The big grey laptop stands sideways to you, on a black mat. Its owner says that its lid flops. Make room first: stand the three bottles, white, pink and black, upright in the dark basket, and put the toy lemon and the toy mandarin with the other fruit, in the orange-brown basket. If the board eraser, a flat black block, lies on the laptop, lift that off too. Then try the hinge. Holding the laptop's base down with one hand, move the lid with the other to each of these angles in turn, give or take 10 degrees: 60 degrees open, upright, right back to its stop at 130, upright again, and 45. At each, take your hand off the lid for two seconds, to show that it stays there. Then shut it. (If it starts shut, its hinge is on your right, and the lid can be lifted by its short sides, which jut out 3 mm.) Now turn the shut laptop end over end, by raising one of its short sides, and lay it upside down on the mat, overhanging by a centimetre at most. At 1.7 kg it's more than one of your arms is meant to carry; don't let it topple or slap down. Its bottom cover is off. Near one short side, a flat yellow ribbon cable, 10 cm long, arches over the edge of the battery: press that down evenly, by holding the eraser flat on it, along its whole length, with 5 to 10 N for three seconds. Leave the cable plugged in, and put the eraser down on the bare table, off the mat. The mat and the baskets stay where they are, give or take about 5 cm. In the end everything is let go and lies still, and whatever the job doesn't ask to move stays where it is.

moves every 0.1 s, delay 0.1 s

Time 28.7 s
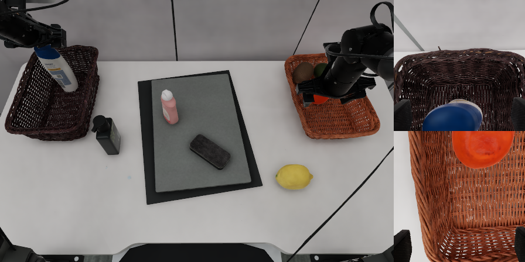C561 R580641350512598513599488503086 L403624388501585552600498501084

R495503489497490500500 L500489494497499501500
R496502493498494501500 L500494494497500501500
R495502492498494501500 L500498494497500501500
R495503490498493501500 L500502494496500500500
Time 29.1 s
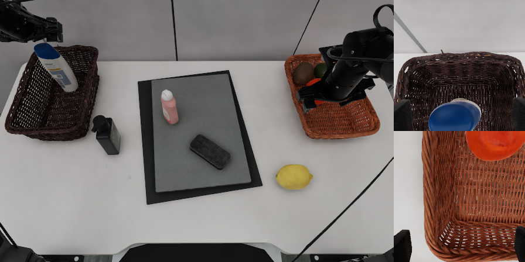C561 R579641347510599512598488513086 L403620388500585552600498502084

R495503489498491501500 L500503495496500500500
R495503489498491501500 L500503495497500500500
R495502490498491501500 L500505495497500500500
R496502493498494501500 L500505496
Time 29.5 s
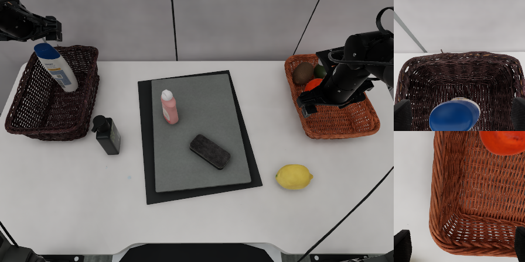C561 R578641344508599511597490523086 L403619388501586551600498501084

R497503495499497500500 L500505497
R498503496 L500504498
R499503496 L500503499
R499502497 L500503499
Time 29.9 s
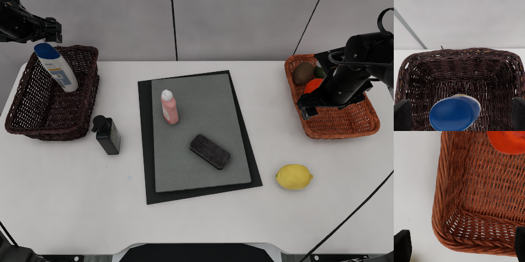C561 R577641343507599511596490526086 L403620387500587550600499502084

R499502497 L500503499
R499502498 L500501500
hold
hold
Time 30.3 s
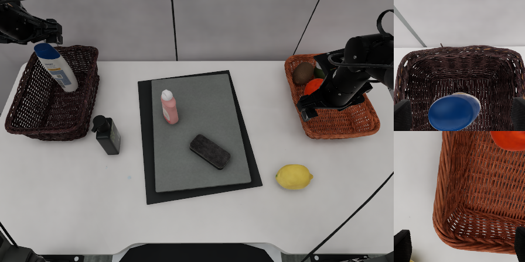C561 R577641342507599510596490527086 L403620387501587549600498502084

hold
hold
hold
hold
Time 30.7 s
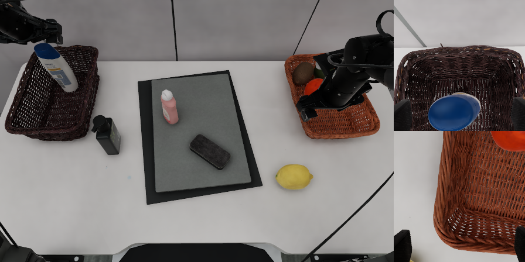C561 R577641342507599510596490527086 L403620387501587549600498502084

hold
R497501494499493501500 L509491497501503501500
R493502487498485502500 L518483494502506501500
R491502482497479502500 L529484489500510501500
R489502480497477503500 L539487485499513501500
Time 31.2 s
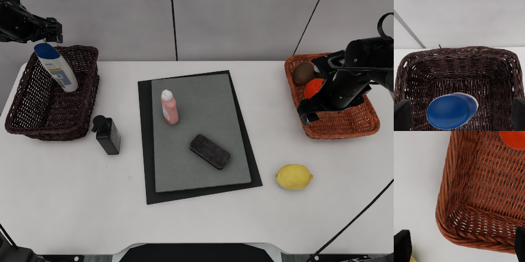C561 R576642340506599510593491536086 L405618386501586550600499499084

R489502480497477503500 L544494483497514500500
R489503480497477503500 L545499482496514500500
R489503480498477503500 L544502483496514500500
R488503480498477504500 L544503482497514500500
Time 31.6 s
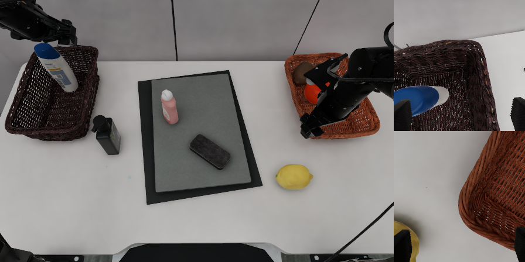C561 R573642332501600507581495558086 L417616381507588547599500485084

R488503480499477504500 L544504482497514499500
R488503480499477504500 L544504482498515499500
R488504479499477504500 L543504483498515499500
R488504479499477504500 L543504483498514500500
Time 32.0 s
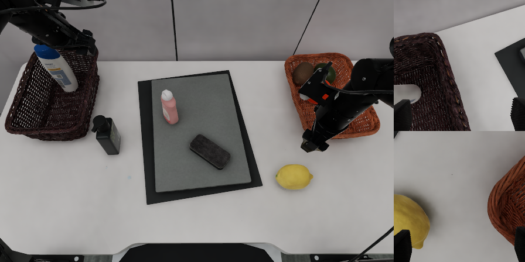C561 R570643325495600505564499577086 L430618376513590542595500470084

R487504479500477504500 L543504484499514500500
R487504479500477505500 L543505483499514500500
R487505479501477505500 L543505484500514499500
R487506479501477505500 L543504485500514499500
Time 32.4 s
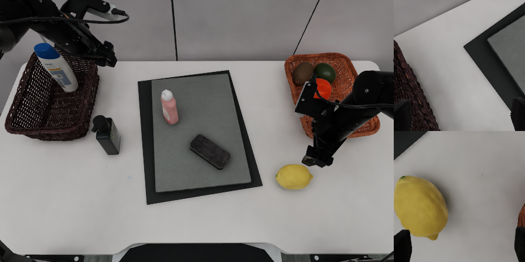C561 R567644317490599503542502591086 L443620371519591537590500456084

R488507479501477505500 L543504486501513499500
R487507479501477505500 L542504485501513499500
R487512479502478505500 L542505485501513499500
R487517479502478505500 L542505485500513499500
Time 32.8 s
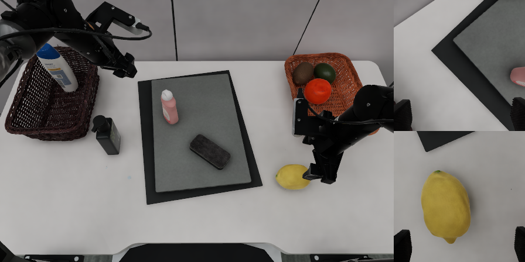C561 R564646310485599501517502599086 L456623366523592533582499443084

R491513487502485503500 L542505485501513499500
R494506494501492502500 L542507484500514499500
R497501499 L529506489500509499500
R498500500 L526507490500508499500
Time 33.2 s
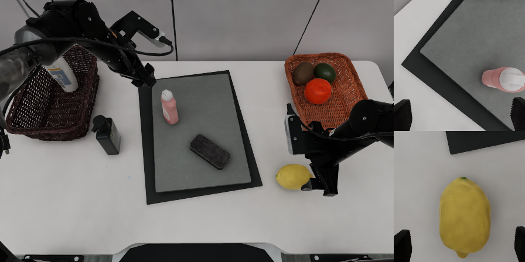C561 R562650306482598500501500600086 L468624361528592529573500432084

R498500499 L525508491500507499500
R498500499 L526509491500508499500
L520507493500506499500
L517507494499505499500
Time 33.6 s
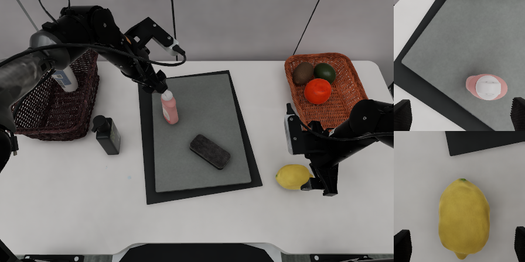C561 R561650306481598500501500600086 L475626358530592527567500426084

L515508494499504499500
L515508495500504499500
L514506495500504499500
L513506496500504499500
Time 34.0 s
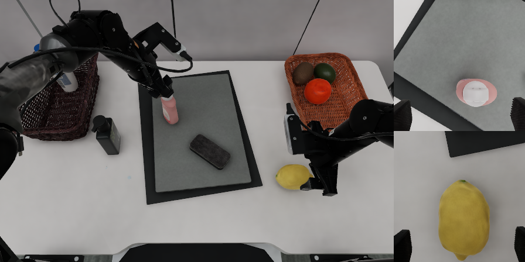C561 R561650306481598500501500600086 L479628357531592525564499423084

L512506495500503499500
L512506495500503499500
L512506496500503499500
L509505497
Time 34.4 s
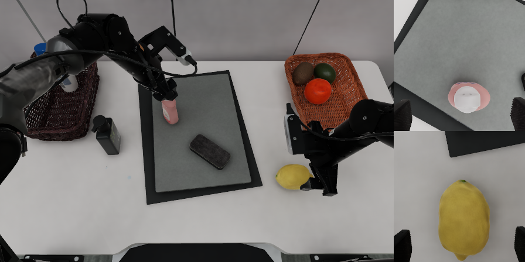C561 R561650306481598500501500600086 L481629356531592524562500421084

L506504497
L505502498
L505502498
L505502498
L505502498
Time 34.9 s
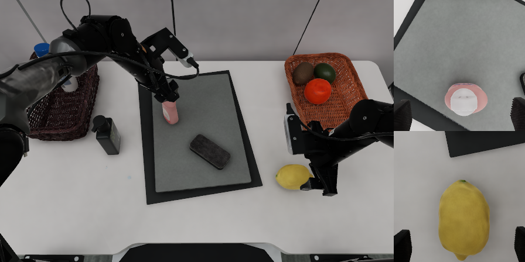C561 R561650306481598500501500600086 L482630356531592524561500421084

L504501499
L502501499
hold
hold
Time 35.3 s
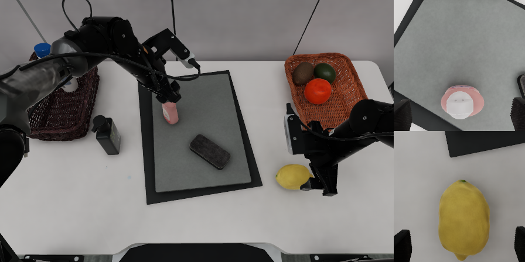C561 R561650306481598500501500600086 L483630355532592523561499420084

hold
hold
R500514501500498500500 L500511500
R500527501500495500500 L500523501
R500534501500495500500 L500531501
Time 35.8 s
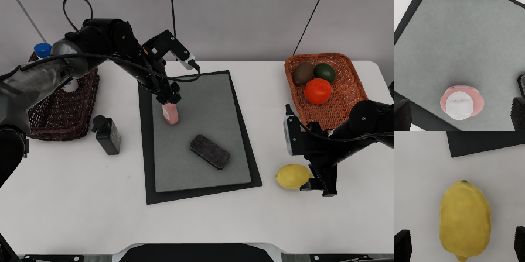C561 R561652305481598500499500600086 L483632355532592523561499420084

R500534502500497500500 L500534502
R500528502 L500530502
R501522502 L500527502
R501513501500500500460 L500520502
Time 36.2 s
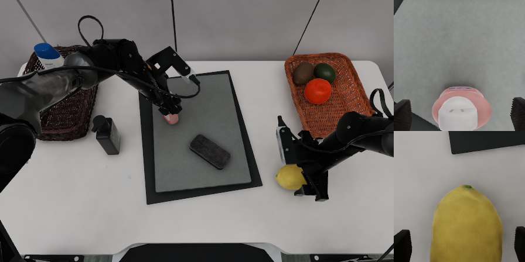C561 R561662306481598499495500600086 L483643355532592523560498420084

R501507500500500500460 L500516502
R501503499499500500460 L500509501500500500460
R501502499499501500460 L500504501500500500460
R501502499499501500460 L500501501500500500460
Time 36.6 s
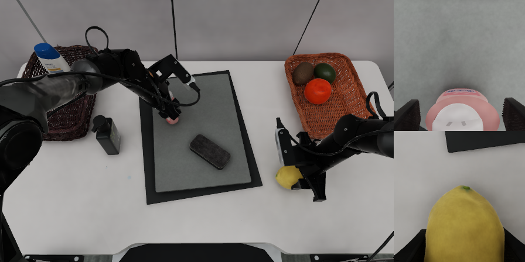C561 R561664306481598500495499600054 L483648355532592523560499420060

R501502499499501500460 L499500501500500500460
R501502499499501500460 L499500501500500500460
L499500501500500500460
L499500501500500500460
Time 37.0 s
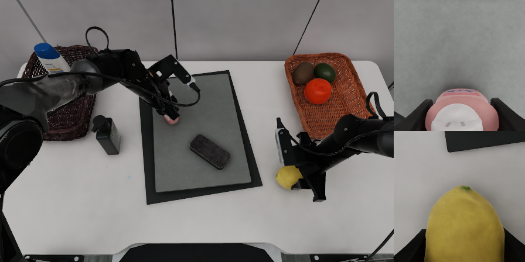C561 R561664306480598499496500600054 L484648355532592523560499420048

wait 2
R501490499
R500481499
R500475499
R500478502
R501471505 L501486500
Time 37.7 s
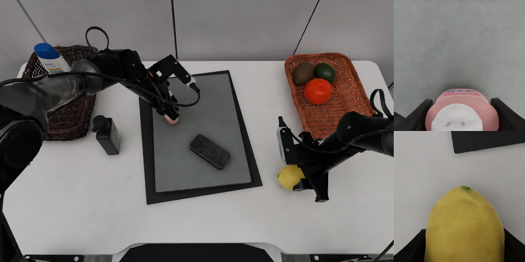C561 R561661305480598497497502600054 L484648355533592523560499420048

R501463506503499500490 L501471499
R501469506 L500474499
R501480504 L498479500
R501489503 L498487500
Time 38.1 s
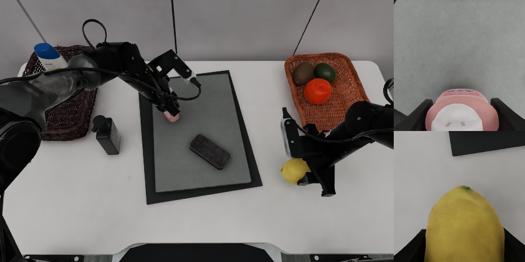C561 R561653306480598498496502600054 L484644355533592521560497420048

R500491503 L498490500
R500492504 L498490500
R500492504 L498490500
R500493503 L499492501
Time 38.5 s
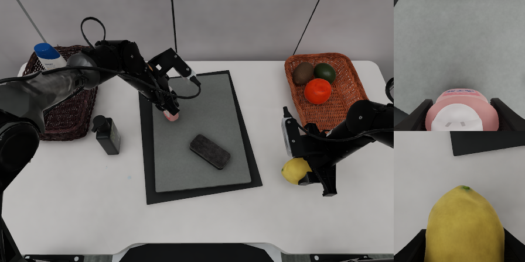C561 R561652306480598498496501600054 L484643355533592521560498420048

R500496502 L499495501
R500498501 L500498500
L500499500
hold
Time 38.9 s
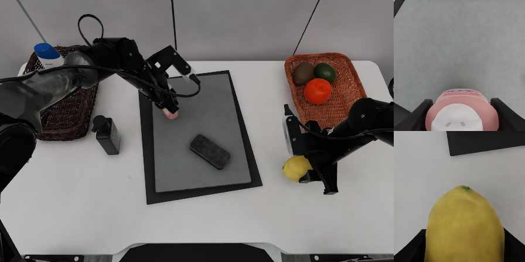C561 R561651307480598499496500600054 L484641355532592523560498420048

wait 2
R503489505499501500490 L488494503500495500490
R507477510499503501490 L475488505500491500490
R514474518500507500490 L465484507500488500490
R519477522500509500490 L460484507499487500490
R522483525500511499490 L460486505498487500490
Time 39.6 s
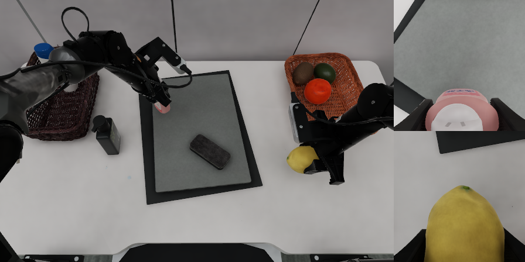C561 R564644311480598500500500600054 L477636358531591527567499426048

R524487527499512500490 L461487504498487500490
R524493528498512500490 L461487504499488500490
R524496528498512500490 L461487504499488500490
R524497528498512500490 L461488505499487500490
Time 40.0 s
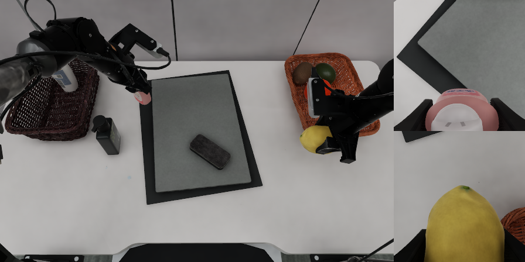C561 R572639321481598505513498599054 L464630360527591531577499436048

R525498529498512500490 L461488505498487500490
R525500529498512501490 L461488506499487500490
R525501530498513501490 L460486507500487500490
R525504529498513501490 L460487508500486500490
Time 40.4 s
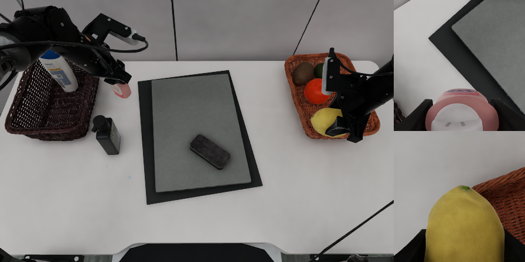C561 R580636332482598507526498596054 L451626362522592533586498448048

R524507530499513501490 L460487508500486500490
R524512529499512501490 L459490508500486500490
R524515529499512501490 L459491508500486500490
R522522526498511501490 L458494508500486500490
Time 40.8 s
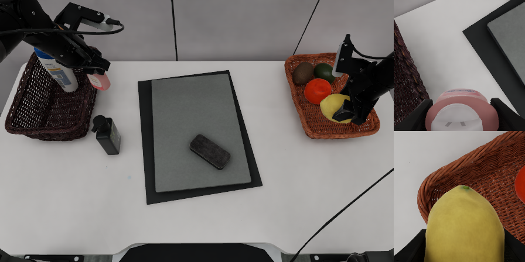C561 R587638342483598510539498592054 L437621365516592537593498463048

R519528524498510501490 L458496508500486500490
R515535519499507500490 L458501508500486500490
R512539516500506500490 L458506509500486500490
R508539511501504500490 L460514509499486500490
